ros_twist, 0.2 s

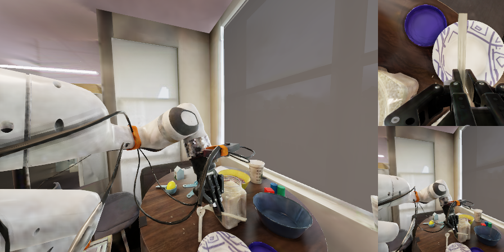R 439 -188 127, 12 -41 -90, -95 -31 1, 13. Camera 215 -456 400, 44 90 -6, 90 -44 -2

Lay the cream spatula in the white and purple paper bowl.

twist: {linear: {x: 0.005, y: -0.086, z: -0.057}, angular: {x: -0.05, y: -0.01, z: -0.01}}
gripper: {position: 0.000}
